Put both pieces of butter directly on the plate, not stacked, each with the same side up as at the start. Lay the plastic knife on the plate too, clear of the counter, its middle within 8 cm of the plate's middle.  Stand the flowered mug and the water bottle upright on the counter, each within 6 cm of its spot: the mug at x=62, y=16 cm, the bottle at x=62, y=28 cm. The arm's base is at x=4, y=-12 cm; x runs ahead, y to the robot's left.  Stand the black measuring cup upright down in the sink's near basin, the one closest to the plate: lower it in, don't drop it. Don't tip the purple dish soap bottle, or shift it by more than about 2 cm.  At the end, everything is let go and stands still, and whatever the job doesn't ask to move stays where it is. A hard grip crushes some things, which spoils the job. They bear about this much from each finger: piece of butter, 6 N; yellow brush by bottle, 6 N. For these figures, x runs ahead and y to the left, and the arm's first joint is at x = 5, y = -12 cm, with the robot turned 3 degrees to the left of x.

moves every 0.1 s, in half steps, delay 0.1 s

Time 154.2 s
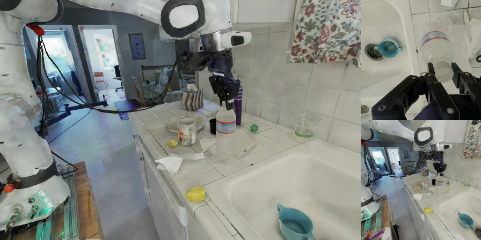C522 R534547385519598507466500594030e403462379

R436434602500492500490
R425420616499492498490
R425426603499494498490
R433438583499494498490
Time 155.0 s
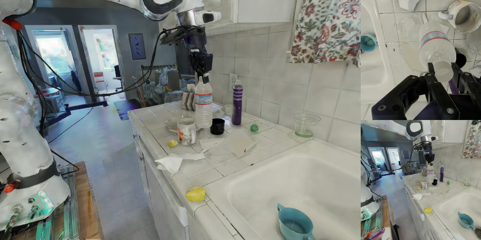C522 R518529412519598509460499592030e389457378

R458476565
R465480552497496499490
R462482556
R461484557497496499490
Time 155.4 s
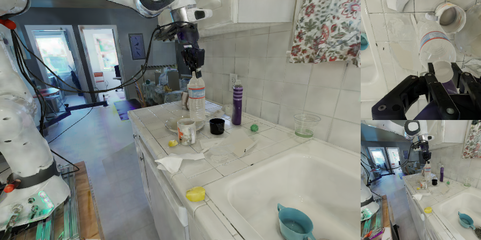C522 R512525422518598510458499591030e386456378

R454484566497494499490
R463488553
R463492558
R462498560497496499490
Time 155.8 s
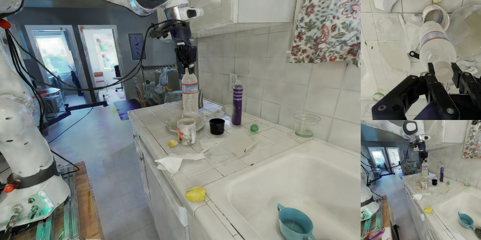C522 R506523431518598511455499589030e384456378

R456500570
R464502555497496499490
R463502558496496497490
R462502560496496497490
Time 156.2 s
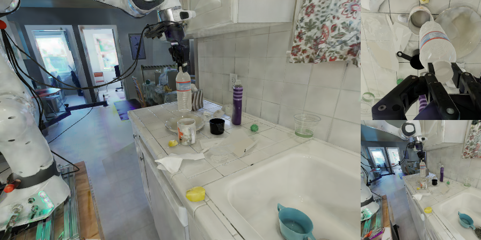C522 R500522441517598511453498588030e382456379

R458502569496496497490
R467502556
R464502559499496498490
R462502560499496498490
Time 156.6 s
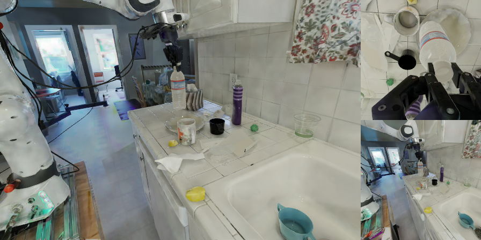C522 R494522451517598511451499587030e381456380

R458504569499496498490
R467504556
R467504560498496496490
R469504564498496496490
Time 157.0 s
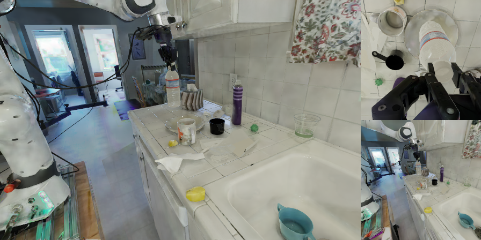C522 R487522461517598512448499586030e380456381

R464504573498494496490
R474504561
R475504568
R476504571499496498490
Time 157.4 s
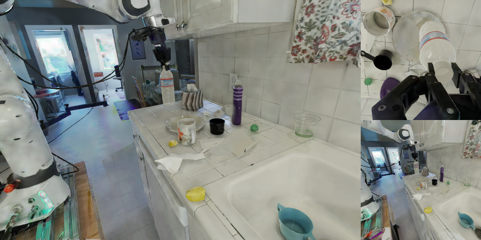C522 R480522470517598512446499584030e380456383

R474504584
R485504571
R486506578499496498490
R485510580499496498490
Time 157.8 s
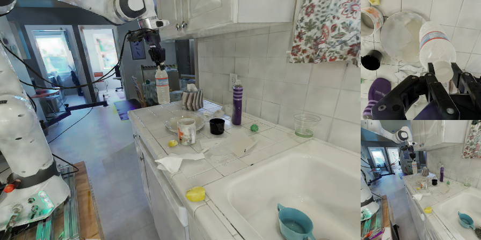C522 R473522479516598512444499583030e380456384

R479512590499494498490
R488512577
R485516580
R486522582499496498490
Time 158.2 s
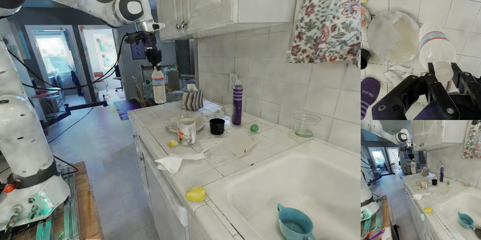C522 R467524489516598512442499581030e381457388

R480526592
R489522579
R489528583501496497490
R490534585503496496490
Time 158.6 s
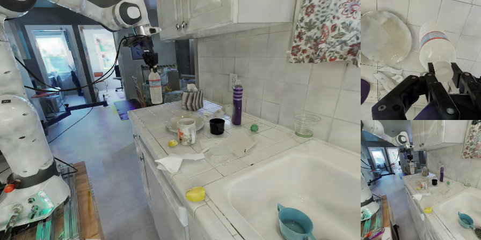C522 R461527498515598512440500580030e383458392

R485540594503494496490
R492534579
R489538583
R488540586503496496490
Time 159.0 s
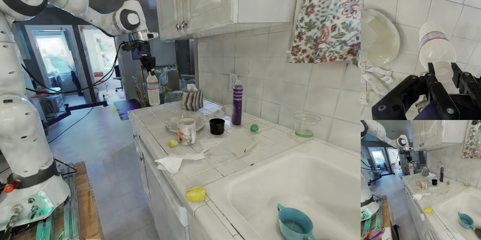C522 R456532507515598512438500578030e385459396

R483546595503496496490
R490540580
R489542583504496498490
R488544586
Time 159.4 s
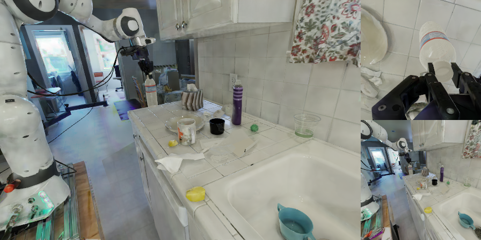C522 R451537516515598511436501577030e387461401

R483548595505496497490
R489540583
R492550575
R499556563
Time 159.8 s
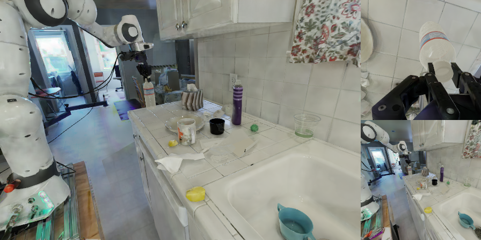C522 R446543524515598512434501575030e389464407

R503558556504498498490
R505554551
R505546547
R506532541
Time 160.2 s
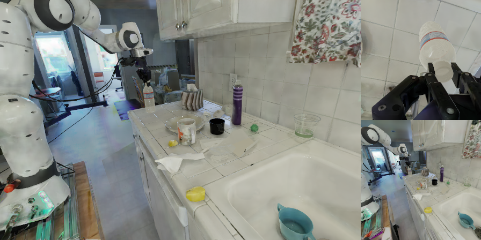C522 R444551529515598512433501575030e390466411

R508528536
R510524531
R513526527
R512526525
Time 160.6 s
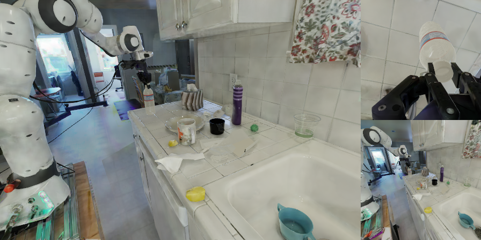C522 R443554530515598512433501574030e391468413

R511528523
R510528522
R510526522
R510522520
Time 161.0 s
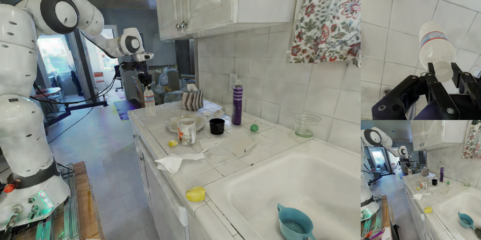C522 R444556531514598512433501574030e392468413

R509518518
R509516518
R509514518504500498531
R508512516504500498531
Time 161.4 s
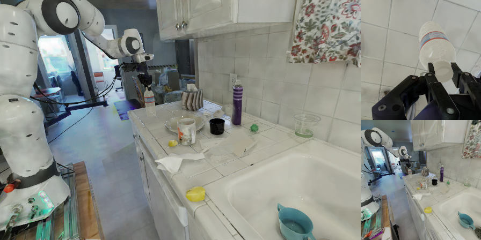C522 R444557531514598512433501574030e392469414

R508512516504500498530
R507512514504500498529
R505510511502500499520
R503506507502500499511
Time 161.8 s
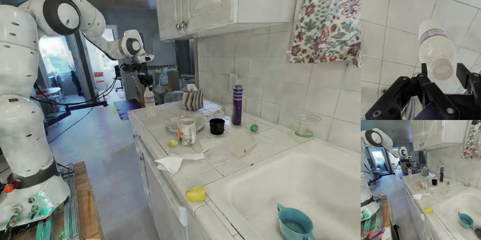C522 R444559533515598513433500574053e393469414

R502500504
R501496502
R500494500
R502494499
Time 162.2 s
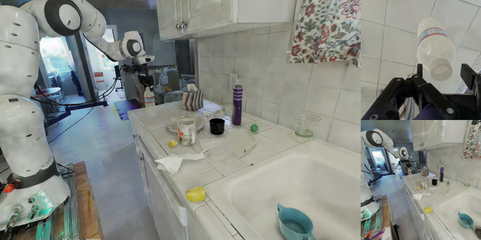C522 R445560533515598514433500574061e393470415

R502496499
R501496497
hold
hold
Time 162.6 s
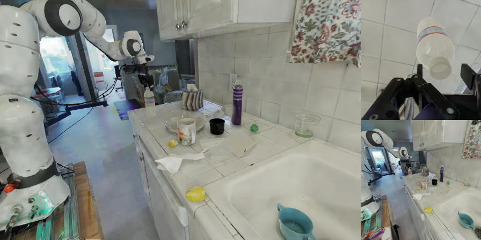C522 R445559534516598514433500574061e393470415

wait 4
R496458482498500501482
R495418467498500501482
R509426440499500498485
R519448420502498499494
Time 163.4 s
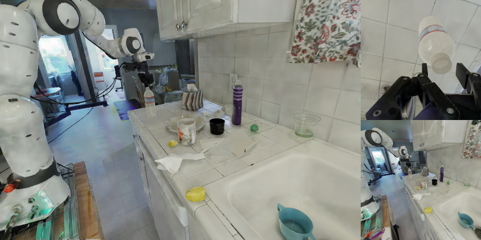C522 R446554532516598514434500575045e392468413

R527484403
R516508417
R517522419502494504500
R517524421505494502500
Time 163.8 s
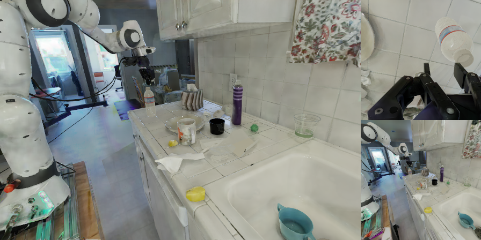C522 R451549522518597513434502575042e390464406

R523526414507494501500
R515518430505496502500
R517516425505496502500
R518516422507494501500
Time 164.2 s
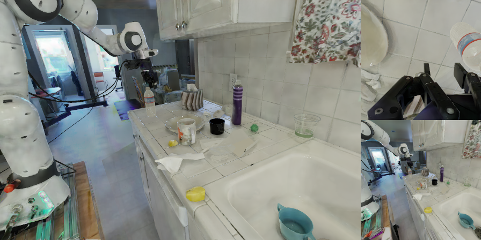C522 R456552512519597514434502575042e388461400

R525518413507494501500
R517514430506496499500
R520514426506496499500
R519514424509496500500
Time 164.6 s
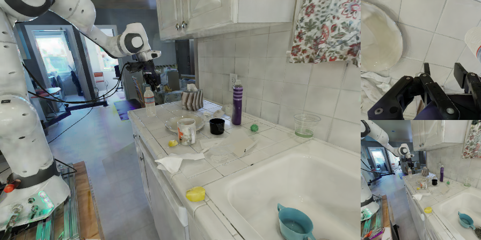C522 R461554502520597514433503574042e386459396

R524518415509494500500
R517514430507496501500
R520514426506496499500
R520514426508496498500
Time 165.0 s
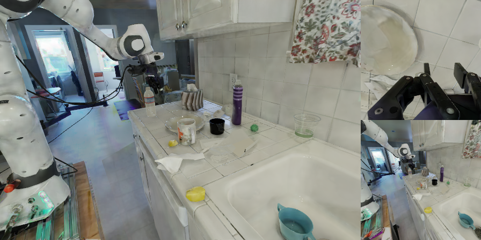C522 R466557491520597515433502574042e384458391

R525516419508494498500
R517512434509496500500
R520512431509496500500
R523512427508496498500
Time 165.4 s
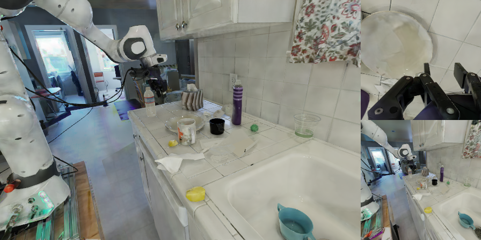C522 R472559480521596517432502573042e383457388

R527514418508496498500
R520510435508496498500
R521512432508496498500
R522512430508496498500
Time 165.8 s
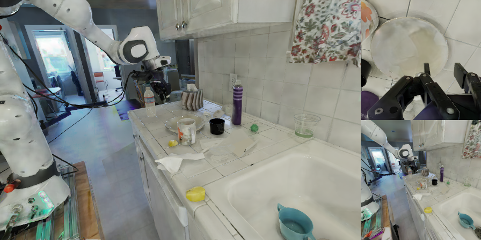C522 R477562470522596518432502573042e382456385

R528514420508496498500
R520510435507496497500
R523510433507496497500
R524512431509496496500
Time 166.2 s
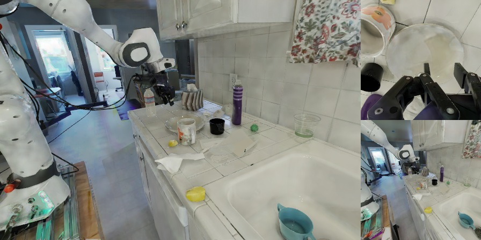C522 R482564461522596519431502572042e382456383

R526512425509496496500
R522510436507498497500
R519508442507498497500
R513504454507498497500
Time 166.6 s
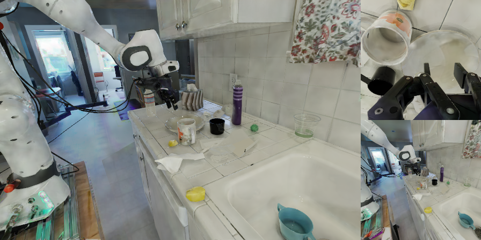C522 R486566451523595520431502572042e382456381

R511504459507496497500
R510504462507498497500
R509502467507498497500
R507502472507498497500
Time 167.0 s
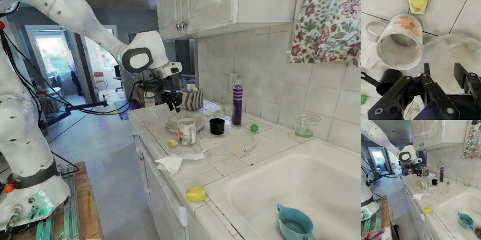C522 R489567446523595521430501572042e382456380

R506500475505498497500
R505500478505498497500
R505500478505498497500
R505502478507498497500
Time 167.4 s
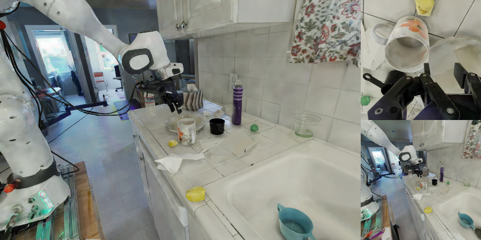C522 R491568443523595521430501571042e382456380

R502500481505498497500
R500500487505498497500
R498498492505498497500
R497498493505498497500
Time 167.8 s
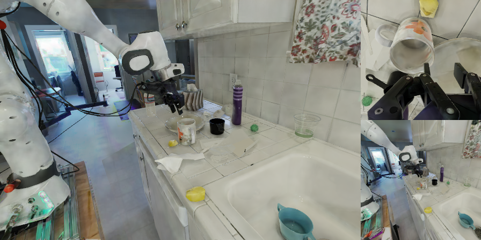C522 R491568441524595521430501571042e383456379

R497498493505500497500
R497498493505500497500
R497498493
R496496495
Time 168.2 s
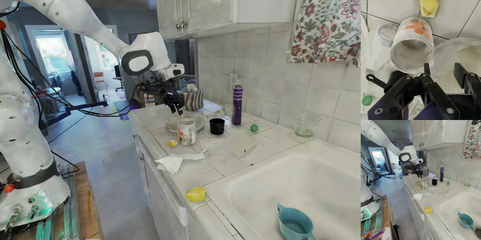C522 R491568440524594523430501571042e382456379

R496496500
R497498504
R498500505
R500500504
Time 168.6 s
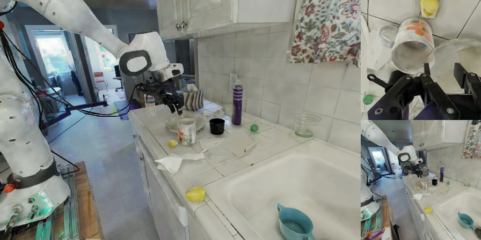C522 R491568440525594524430500571042e381456378

hold
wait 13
R508530498
R513560496
R516572497
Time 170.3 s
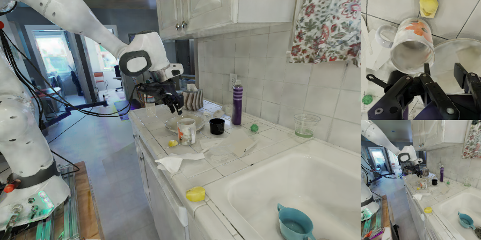C522 R491569440525594524430500571042e382456379

R516582501
R516584506
R514562506
R512542507
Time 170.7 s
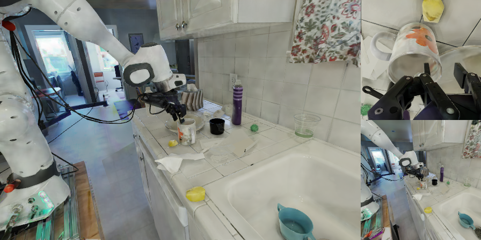C522 R493580440524594524431500572042e388457383

R510520506
R510504506
R507498505502496499460
R506498504502496499460
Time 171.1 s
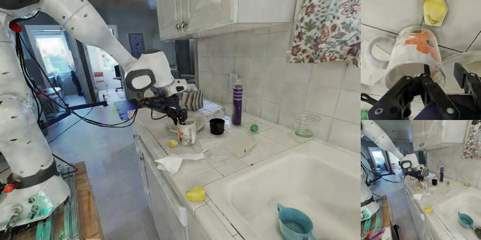C522 R494584440524594523430500572038e392459386

R504500503500498500462
R504500503500498500471
R503502501500498500481
R501502502500498500490
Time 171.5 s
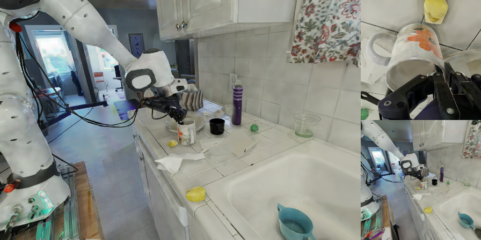C522 R494583441525594524430500571010e392459386

R501502502500498500492
R501502502500500500492
R501502502500500500492
hold
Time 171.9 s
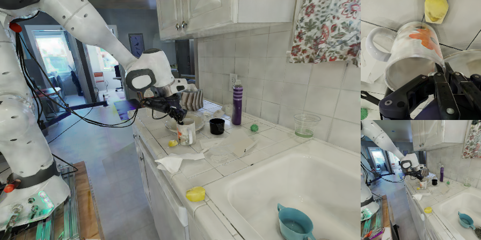C522 R494583441525594524430500571009e391458386

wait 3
R500456500
R499410498
R499412498
R497420495
R492444488
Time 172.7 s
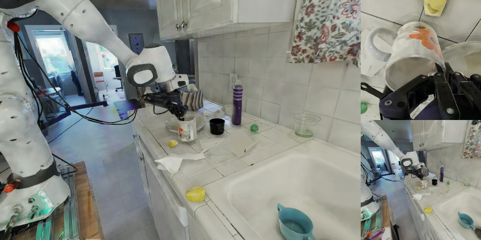C522 R495578442524594525429500570009e390458385

R489464486
R489474486
R489476486
R491476486
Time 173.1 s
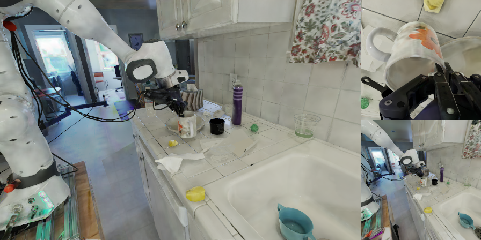C522 R495575442524594525429500570009e388457383

R493480490
R492488493
R492498497
R493506499
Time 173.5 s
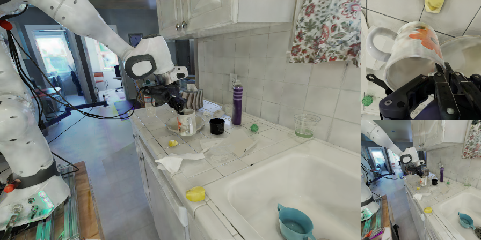C522 R495571441525594524430500571009e386457382

R496508502
R499506503
R504502505
R504500505
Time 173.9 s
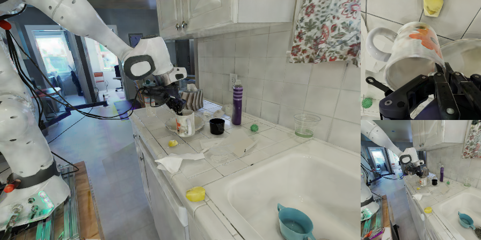C522 R494572440524594524430500571009e385456381

R504500505
R506500504
R506500504
R505500502
R507500501
R505500502
R505502502
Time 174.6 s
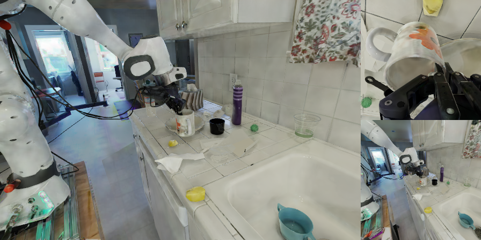C522 R494572441524594524430500571009e385456381

R505502502
R503502501
R503502501
R486502527500494500492
R470500552500488500492
R456500574500484500492
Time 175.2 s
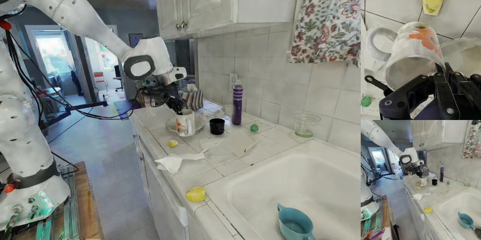C522 R493572442524594524429500570009e385456381

R462498560500488500492
R461498561500488500492
R461498561500488500492
R453498569500484500492
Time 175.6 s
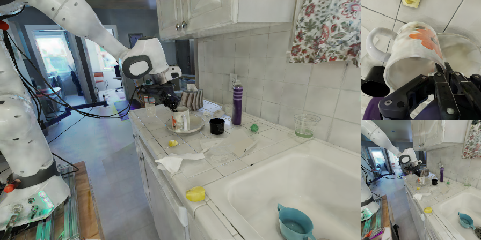C522 R486572453522594526423500564009e385456383

R463498553500488500492
R463498558500488500492
R461496563500488500492
R455496573500486500492
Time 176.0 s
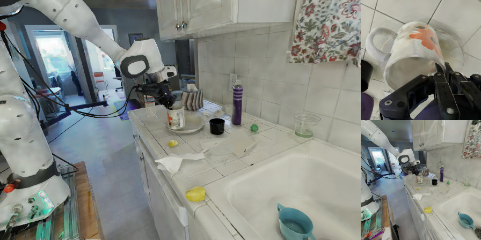C522 R481572461520594528419500559009e384456384

R468496558498490501492
R465498561498488501492
R464498564498486501492
R458498574498484501492
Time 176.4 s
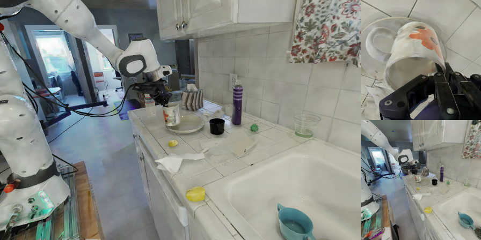C522 R474571471519594529416500554009e383457386

R468500558498488501492
R465500561498488501492
R464500564498488501492
R458498574499486503492
